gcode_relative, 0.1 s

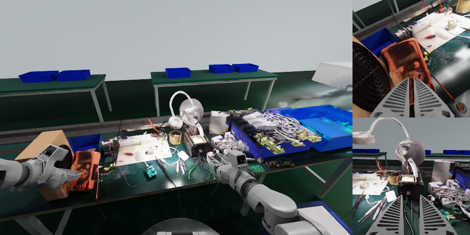R 369 -150 116, 91 24 -34, 25 -97 0, 39. L 290 455 88, 62 -2 -79, -28 -94 -19, 7. Base. Camera -120 24 614, 86 0 -50, 0 -100 0

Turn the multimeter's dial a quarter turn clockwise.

T1 G91 G1 X0.0 Y0.0 Z0.0 A0.0 B0.0 C0.0 S39.0
T2 G91 G1 X0.7 Y0.6 Z1.1 A4.7 B-0.2 C-6.1 S2.2
